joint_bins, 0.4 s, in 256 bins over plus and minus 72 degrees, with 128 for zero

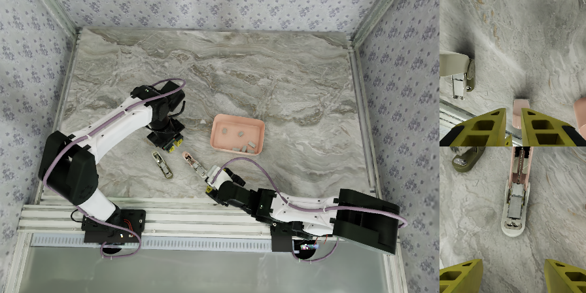R joints 74 76 19 12 16 11, 131 -22 35, 46 58 -67, 82 -57 6, 50. L joints -33 101 75 -68 14 -78, 235 115 82, -19 -16 -97, 73 -68 -3, 10. Camera -31 -37 909, 31 0 -95, 3 -100 0

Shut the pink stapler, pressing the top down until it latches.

129 142 124 146 129 128 137 128 128 124 133 128 128 23
